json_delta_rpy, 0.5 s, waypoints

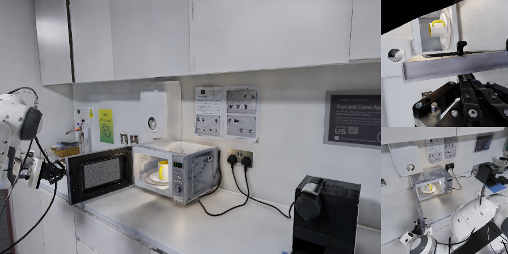R 502 413 166, 91 -30 -28, -26 11 -96, 1. Camera -96 -770 551, 80 59 -13, 59 -81 -1

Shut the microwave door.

{"arm": {"position": {"x": 6.1, "y": -148.4, "z": 3.7}, "rotation": {"roll": -2.0, "pitch": -2.9, "yaw": -1.3}}}
